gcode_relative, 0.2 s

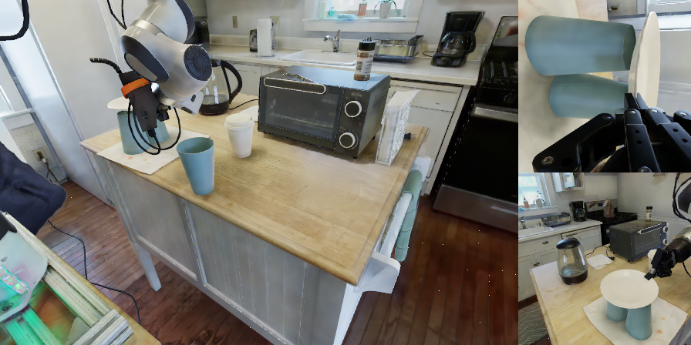R 488 156 157, 18 88 -44, 10 43 90, 3. Camera 11 -564 405, 70 47 -53, 54 -84 -3

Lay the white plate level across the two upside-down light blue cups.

G91 G1 X0.4 Y1.6 Z-5.8 A0.4 B0.5 C0.0 S0.0
